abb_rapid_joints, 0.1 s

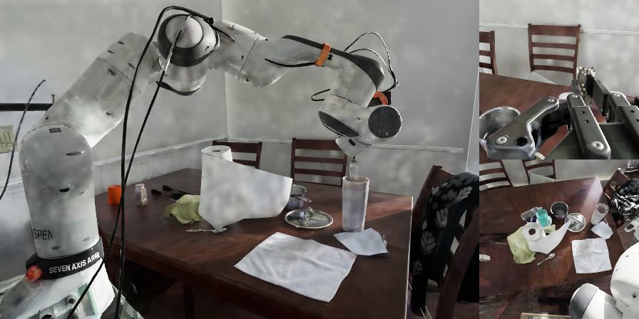R joints -7 43 -32 -83 112 105 64, 808 -240 369, 83 54 -16, 54 -84 -2, 16. Camera -118 -631 478, 68 70 -20, 71 -70 -3
MoveAbsJ [-7.4,42.8,-32.2,-83.1,112.0,105.1,64.4], vmax, fine, tool0;
g_MoveTo 16.4;

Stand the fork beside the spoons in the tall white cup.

MoveAbsJ [-8.8,49.2,-30.6,-72.0,113.8,106.7,67.7], vmax, fine, tool0;
g_MoveTo 0.0;
